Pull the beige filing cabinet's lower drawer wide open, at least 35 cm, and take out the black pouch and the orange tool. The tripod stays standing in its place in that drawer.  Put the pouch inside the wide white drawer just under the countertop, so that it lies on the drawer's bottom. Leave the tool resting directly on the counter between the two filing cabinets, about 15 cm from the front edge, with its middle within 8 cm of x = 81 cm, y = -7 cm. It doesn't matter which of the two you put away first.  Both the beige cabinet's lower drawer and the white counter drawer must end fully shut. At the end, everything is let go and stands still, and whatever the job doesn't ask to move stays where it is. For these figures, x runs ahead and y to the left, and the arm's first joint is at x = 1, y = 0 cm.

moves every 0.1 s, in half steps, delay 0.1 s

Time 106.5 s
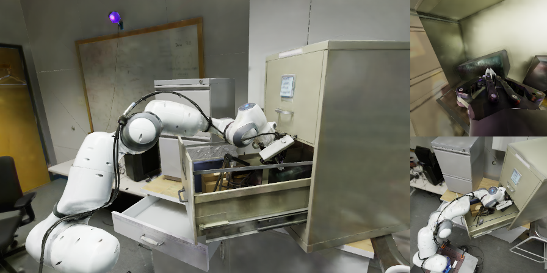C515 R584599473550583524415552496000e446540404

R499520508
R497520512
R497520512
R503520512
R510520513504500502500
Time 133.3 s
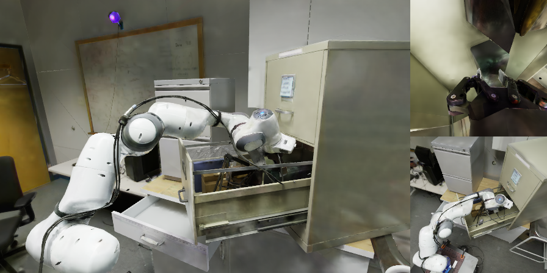C515 R584603472538582543483461590050e448541405

R459498520500482511500
R464498517501484509500
R465498516501484509500
R465498516501484509500
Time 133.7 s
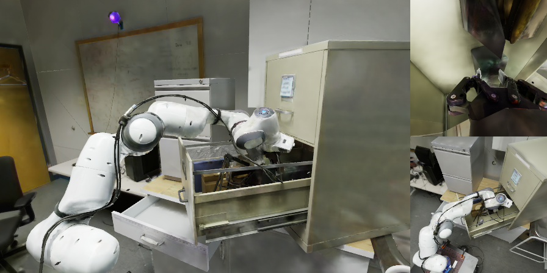C515 R580603475532583545480459589050e448541404

R468498515501484507500
R468498515501484507500
R467498516501484507500
R470498515501486507500
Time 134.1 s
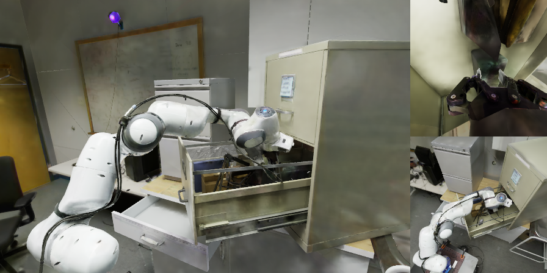C515 R578603477528584547478459588050e448541404

R473498512502488505500
R476498510502490505500
R480498507500490504500
R480498507500490504500
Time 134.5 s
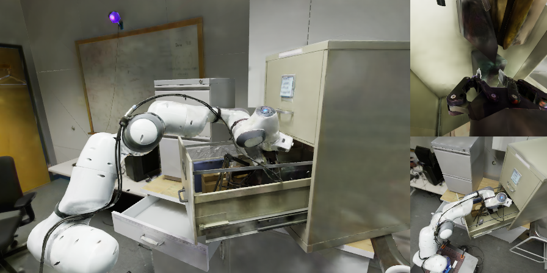C515 R577603478526584547477458588050e449541404

R481498505501490503500
R485498505501492503500
R488498502
R494500500
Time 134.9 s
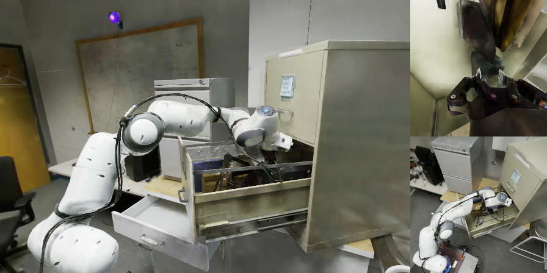C515 R575603479524584548474458587050e449541403

hold
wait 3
R499490493
R497478488
R486470466491502501500
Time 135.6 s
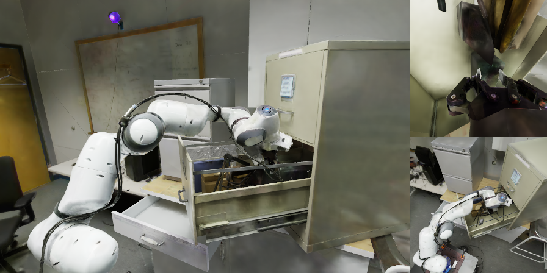C515 R574602479523584549473457586050e449540403

R478466443481502503500
R466472421470504505492
R456478410464508509492
R463488432471508507494
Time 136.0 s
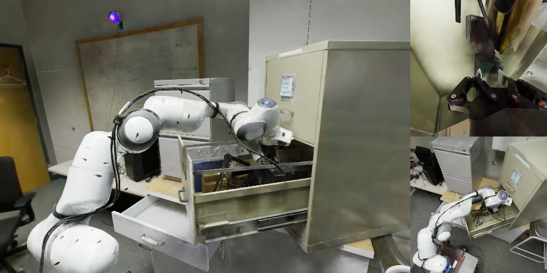C515 R572598474521587545471462588048e447538401

R456502445475508509500
R456514455478506510500
R462516462481508509500
R463518469483506508500
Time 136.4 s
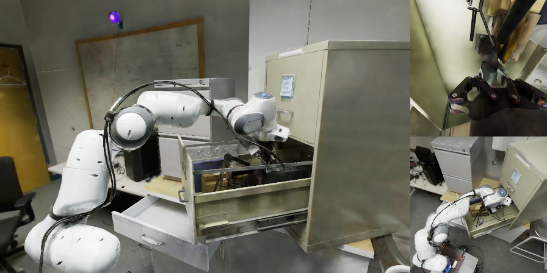C515 R565597466516593533473472592042e444535398

R467516475486506507500
R470514479488506508500
R474512480489508506500
R478510480490508504500
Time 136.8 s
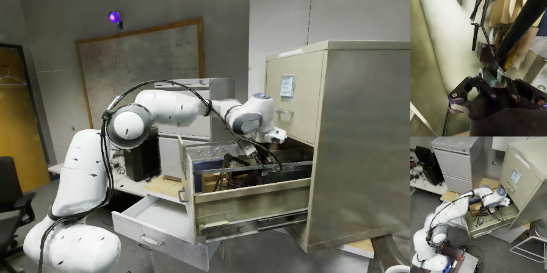C515 R560599464511595529473475593042e442534398

R485506483490508502500
R487504484492508503500
R487504484492508503500
R485506483492508503500
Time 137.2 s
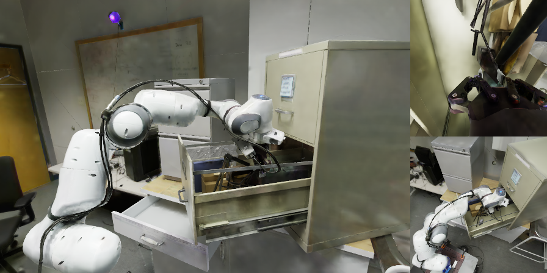C515 R558601463509596527473476593042e442533398

R487504484490508502500
R491502485491508501500
R495500485492508499500
R497498486494508500500
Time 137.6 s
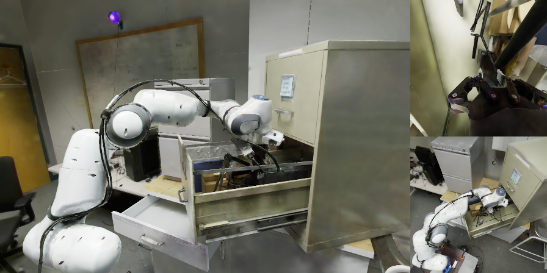C515 R556602463506596526473476593042e441533397

R500498485494508498500
R502498486494508498500
R500498489494508498500
R500498494496506498500
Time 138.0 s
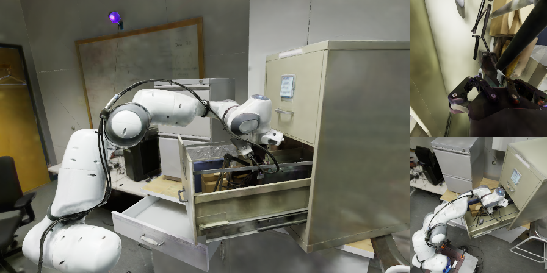C515 R555602462507597524475478594042e441533397

hold
hold
R504502500
R504500500
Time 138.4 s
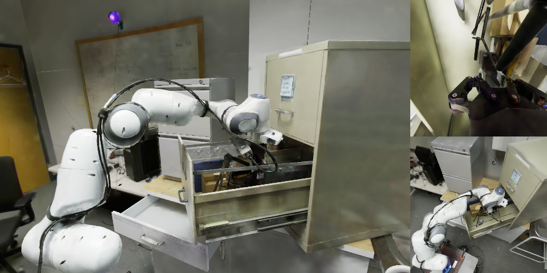C515 R555601461507597523477479595042e440532397

R504500502
R504500502
R504500502
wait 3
R501514503500498506500
R499526502498498510500
R498544504497498518500
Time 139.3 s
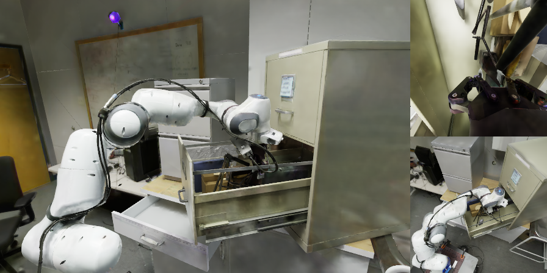C515 R555602461508597523477479595042e441533397

R500558504496498524500
R505560509496498524500
R511556511497498523500
R512546514498496514500
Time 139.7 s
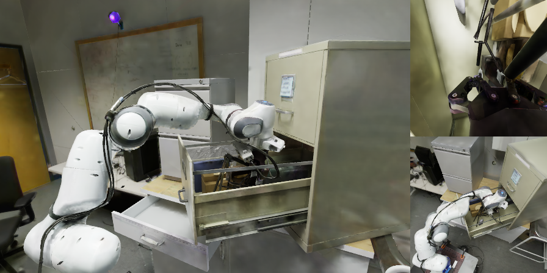C515 R554609460498598521480479596042e444535399

R511536515501496509500
R507528514501494507500
R505522513502494505500
R504522510502494505500
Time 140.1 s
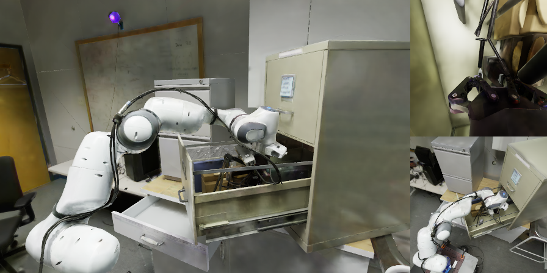C515 R554614460495598519482480596042e446538402

R505526509503494503500
R507528505503494503500
R506530500503494503500
R509530495500494504500
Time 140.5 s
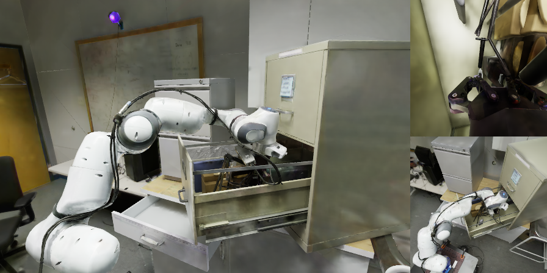C515 R554615460495598519481480596042e447539402

R509528489500494504500
R510528482498496504500
R512528477
R511528474497496503500
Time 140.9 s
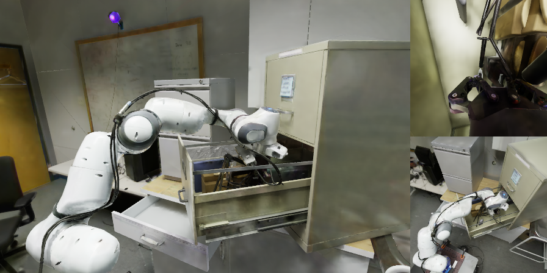C515 R555615459495598519481480596042e447539402

R510528472497494503500
R507528473497494503500
R507528473497494503500
R506528470497496503500
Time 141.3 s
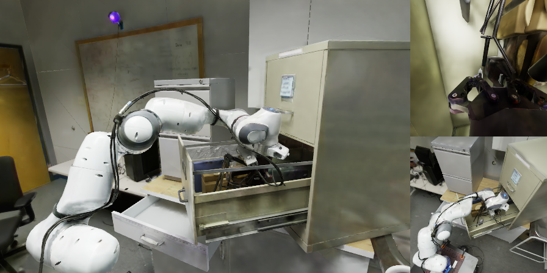C515 R556615458495598519481480596042e447539402

R506528470494496504500
R504526469494496504500
R503528473494494504500
R502528475494494504500
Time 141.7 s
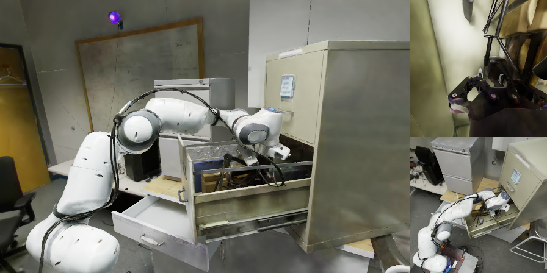C515 R556615456495598519481480596042e447539402

R501528477494494504500
R501526477494494504500
R501526477494494504500
R501526477494494504500
R500526478496494505500
R500526478496496505500
R500526478494496504500
R500526478494496504500
R500526474494496504500
R501526472494496504500
R501526466494494504500
R500526463492494503500
R499528461492494503500
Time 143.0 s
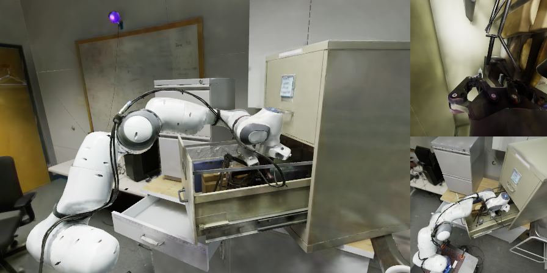C515 R557615455496598519481481596042e447539401

R497528462492494503500
R497528466494494504500
R495528472494494504500
R495528476494494504500
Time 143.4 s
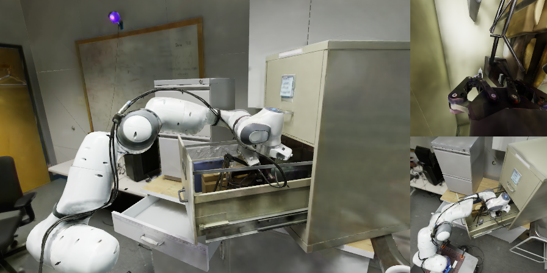C515 R557615453496598518481482596042e447538401

R495528476494496504500
R495506487496496500500
R495484496499496497500
R494470498500496494500
R495460502501496492500
R494454508504496491500
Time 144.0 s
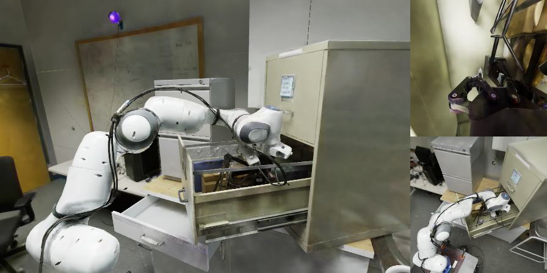C515 R558613453498598517480483596042e446537401

R493452512507498490500
R492452523507498490514
R490452533507500490514
R489462530506500492515
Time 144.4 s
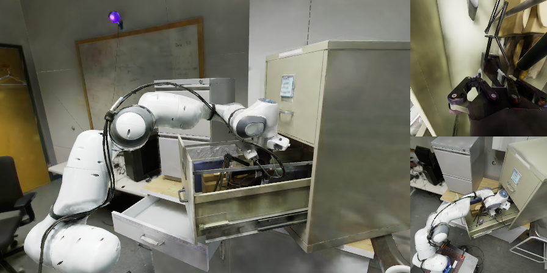C515 R558605455503598520477482596049e444535399

R491470527505500493507
R494484515
R496494505
hold
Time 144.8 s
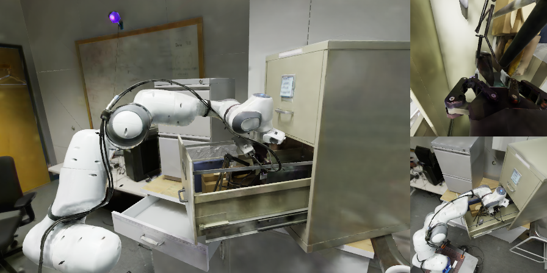C515 R557601460507597522476480595060e442534398

R498500495
R497498497
R497498497
hold
hold
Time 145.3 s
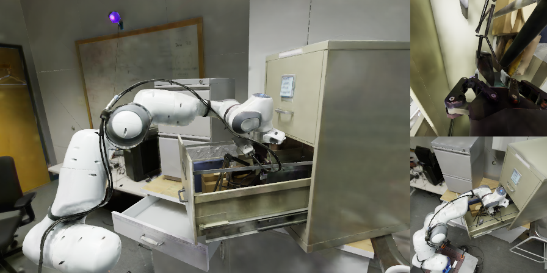C515 R557601459507597522476480595060e442533398

hold
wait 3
R500510500500502504500
R500520500503502508500
R498538499504504517500
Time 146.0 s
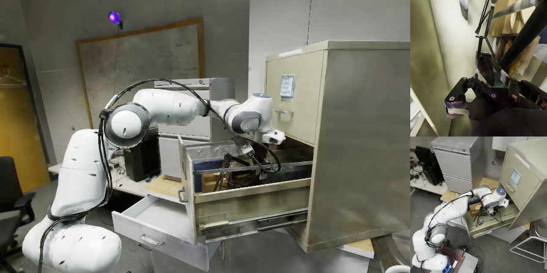C515 R556601459507597522476480595060e441533397

R498554499507506525500
R501560503506504526500
R506562507505504524500
R508556512504500521500
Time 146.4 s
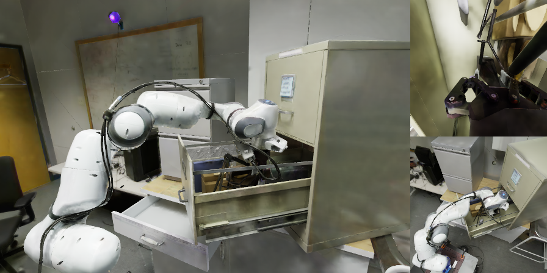C515 R555607457498597524482476595060e444534398

R508548517504498517500
R508534517503496512500
R508530517502496510500
R508524517502494510500
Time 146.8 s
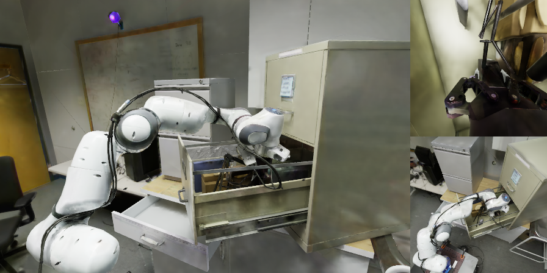C515 R554614457492597524486475596060e447537400

R506524516502494510500
R509524515502494510500
R510526513502494510500
R510526513502494510500
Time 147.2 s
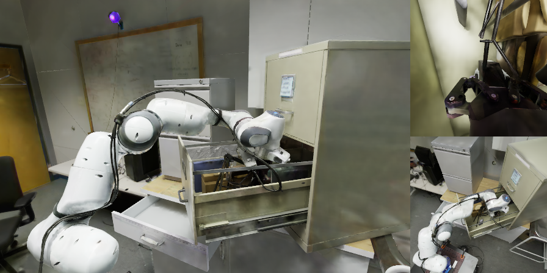C515 R554617457489597524487475596060e448539401

R510522513503494508500
R510516513504494506500
R510512513504494506500
R510508513505494504460
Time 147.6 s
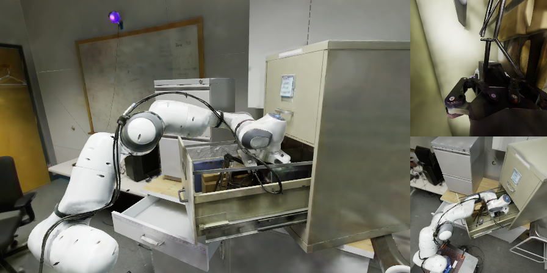C515 R554619458488597523487475596060e450540402

R511506511505494504460
R511506511505494504460
R511508509505494504460
R509510508503496503460
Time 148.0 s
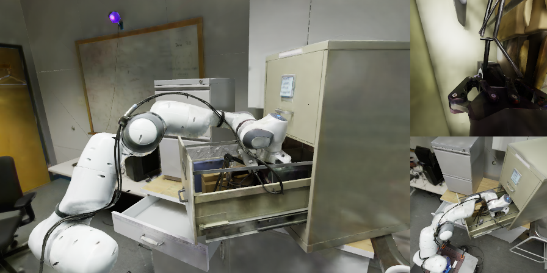C515 R554619458486596524487474596042e450541402

R506510507500498500460
R502510505498498499460
R500510504
R497510501
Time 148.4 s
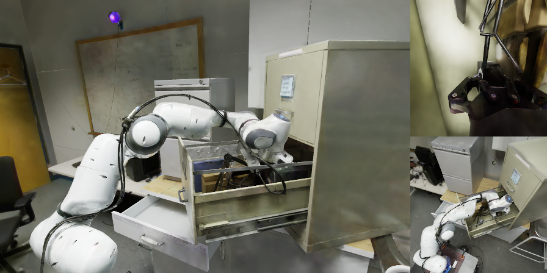C515 R555619459485596525485472595042e452543403

R498510499
R496510498
R496510498
R496510498
R496510498
R496510498
R496510498
R496510498
R496510498
R496510498
R506500500499502493490
R514490504498502484490
R529474508496502472490
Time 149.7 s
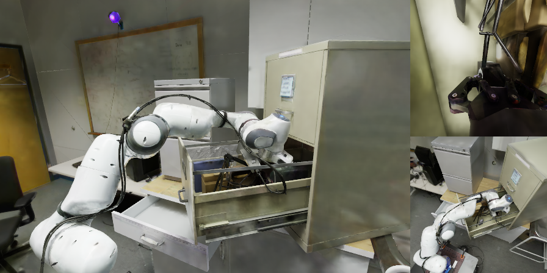C515 R556619459486596525485473595042e452543403

R539456510497502462490
R532418502491502459490
R522386494489502459490
R508344486489504460490
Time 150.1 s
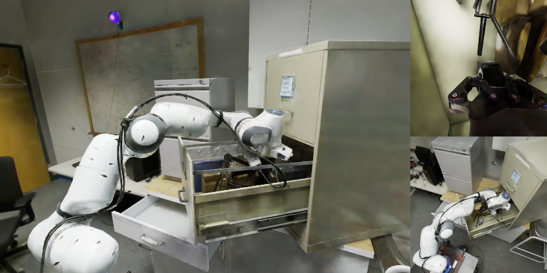C515 R562615463501597523480478595042e450542404

R501312483490508461490
R489296480492510462490
R481292479494510463490
R468300478494508463490
